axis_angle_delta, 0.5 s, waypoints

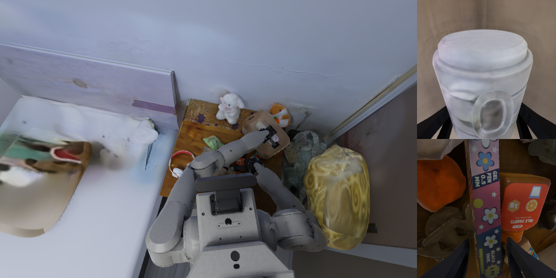R 366 -216 47, 24 -1 -97, 97 -2 24, 42. L 581 -391 52, 37 -43 -82, -39 73 -56, 66. Camera 38 54 1375, 38 -2 -92, -10 -100 -2

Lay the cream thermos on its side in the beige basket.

right rotation: -0.06 -0.96 -0.27 0.1; gripper: 4.4
left position: -0.4 -0.1 -0.4; rotation: 0.67 0.39 -0.63 0.3; gripper: 2.5
